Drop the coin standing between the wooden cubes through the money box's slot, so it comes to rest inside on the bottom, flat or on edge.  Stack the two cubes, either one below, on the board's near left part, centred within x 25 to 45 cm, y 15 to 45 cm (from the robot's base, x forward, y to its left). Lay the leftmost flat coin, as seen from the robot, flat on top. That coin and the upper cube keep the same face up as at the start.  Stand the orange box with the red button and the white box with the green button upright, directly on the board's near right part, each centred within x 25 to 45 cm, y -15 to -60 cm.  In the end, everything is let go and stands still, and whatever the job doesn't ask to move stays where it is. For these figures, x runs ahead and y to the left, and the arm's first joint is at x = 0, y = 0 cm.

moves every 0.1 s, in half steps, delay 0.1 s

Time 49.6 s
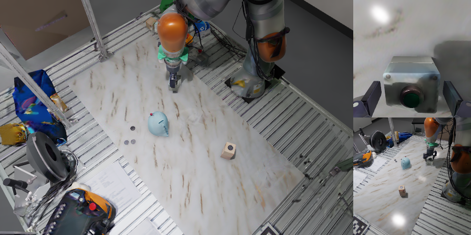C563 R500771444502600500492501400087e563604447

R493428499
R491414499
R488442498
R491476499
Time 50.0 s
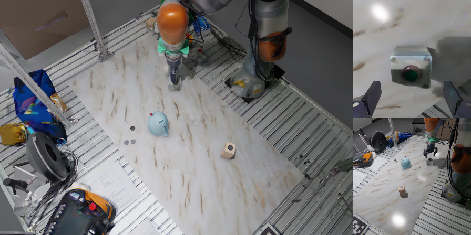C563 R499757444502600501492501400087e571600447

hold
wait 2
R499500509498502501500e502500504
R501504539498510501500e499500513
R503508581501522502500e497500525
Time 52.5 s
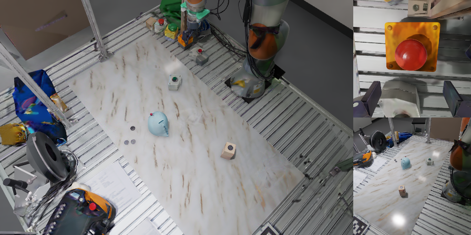C563 R525766514499600501429500429087e577601471

R494508507
R497508503
R498508505
R498506505501500502500
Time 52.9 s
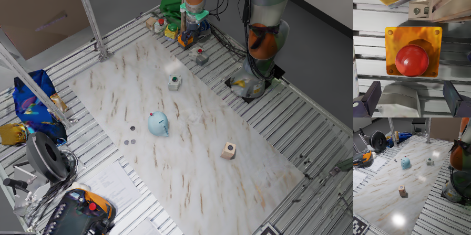C563 R524768515498600502429500429087e576602472

R498506505
R500506504
R497504503
R497504503503500501500
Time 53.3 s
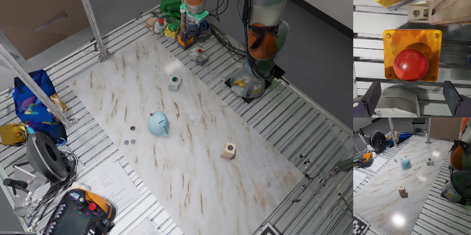C563 R524769516498600502430500429087e575602472

R497504503
R498504501
R497504503
R498504505
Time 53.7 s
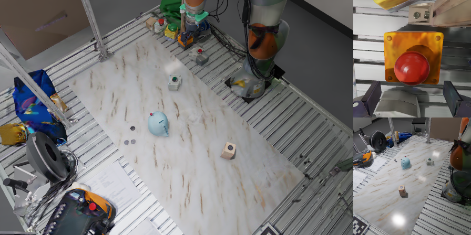C563 R523770516497600503430500429087e575602473

R498504505
R498504505
R498504505503502501500
R498502505
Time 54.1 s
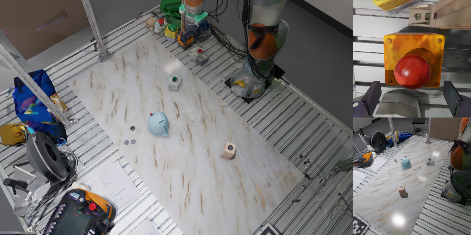C563 R522770517496600504429500429087e574603473

R501502502
hold
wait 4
R494504507501500502500
R488508513504500505500
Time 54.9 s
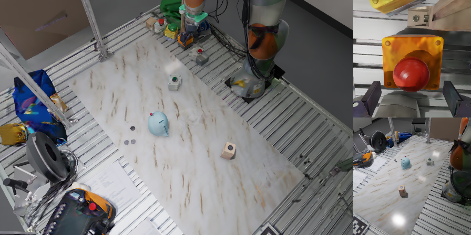C563 R522771517496600505429500429087e573603473

R486510514504500505500
R490510513503500503500
R494506507501500502460
R499502503500500500460
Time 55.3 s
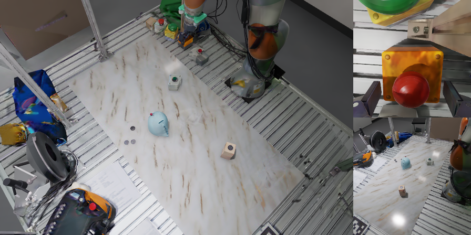C563 R519773520493600507429500429087e573603474

R498500501500500500460
R499500498500500500460
R500500500500500500460
R500498500500500500460
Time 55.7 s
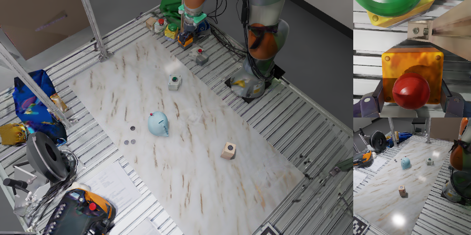C563 R519773520493600507429500429071e573603474

R500488500
R500476500
R482446477501494502490
R465424452501488502490
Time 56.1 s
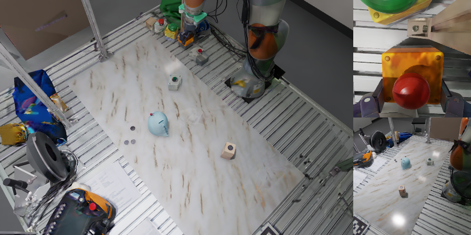C563 R520770519494600506429500429071e574603473

R466444464502490504490
R480474489503496503490
R497494499
hold
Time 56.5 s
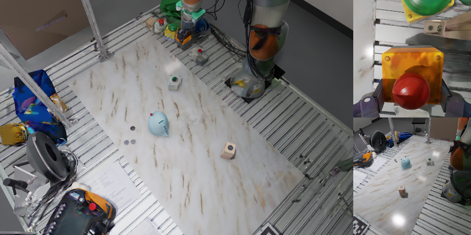C563 R516762514493600507433500426071e579600467

hold
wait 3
R483502485500494500490e493502499
R441510446500478500490e469508493
R395522392500460500490e443514482
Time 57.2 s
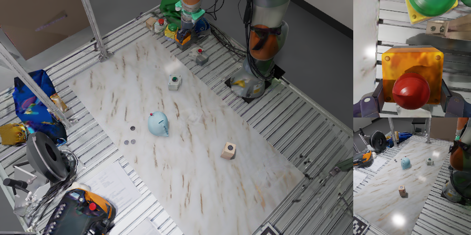C563 R511762510492599507437501422071e576601465

R372530345498450501490e424522468
R380534322497446499490e422524456
R406532333499452498490e432522454
R445524382499468498490e455516464
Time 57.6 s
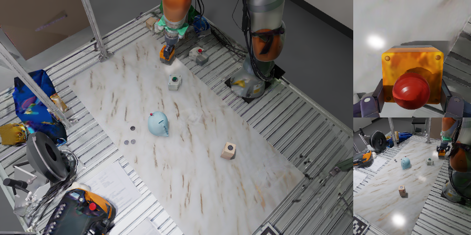C563 R488767479490599503466500406071e565603460

R477514444500486500490e478508483
R495506487
hold
hold
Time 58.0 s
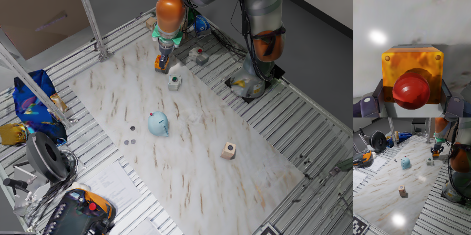C563 R485768472490599503472500404071e561605457

hold
R502508499
R500516500
R502516499
R502514499
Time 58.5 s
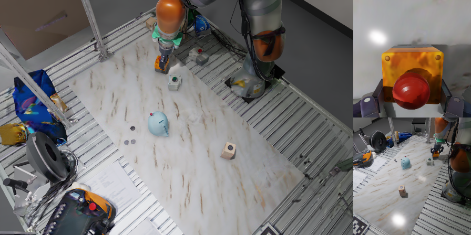C563 R485770472490599503472500404071e560606457

R502508499
R502504499
R500500500500500500517
R500500500500500500517
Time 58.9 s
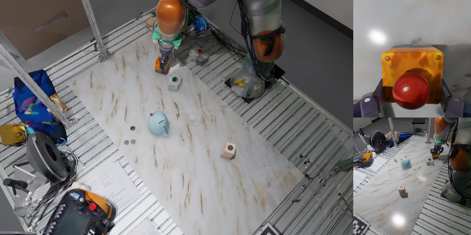C563 R486771472490599503472500404071e559606457

R500498500500500500517
R500494500500500500514
R500472500
R498452501
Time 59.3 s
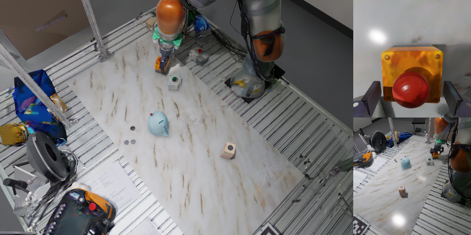C563 R486771472491600503472500404087e560605457

R492426501
R492412501
R487400484
R486394467
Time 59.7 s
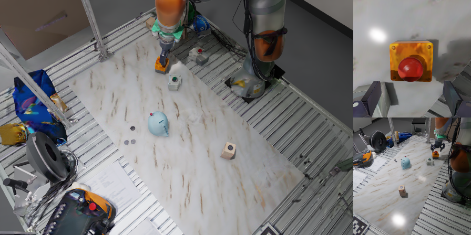C563 R487757472492600503472500404087e568602455

R489432472
R488472487
R498496496
hold
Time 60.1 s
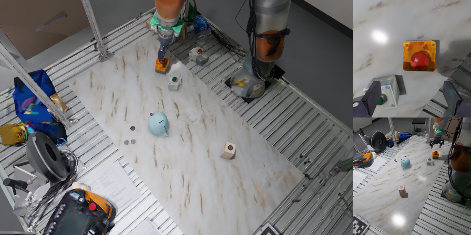C563 R485747468490599503472500404087e575599453

hold
hold
hold
hold
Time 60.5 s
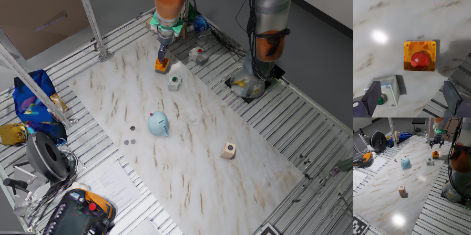C563 R485746468490599503472500404087e575599453

hold
hold
hold
hold
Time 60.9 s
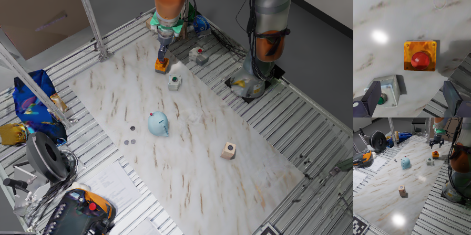C563 R485746468490599503472500404087e575599453

hold
hold
hold
hold
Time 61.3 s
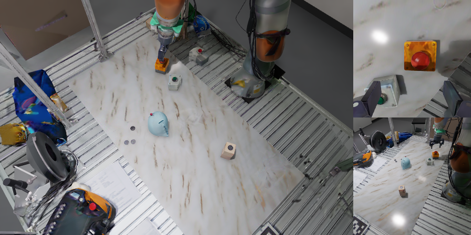C563 R485746468490599503472500404087e575599453

done
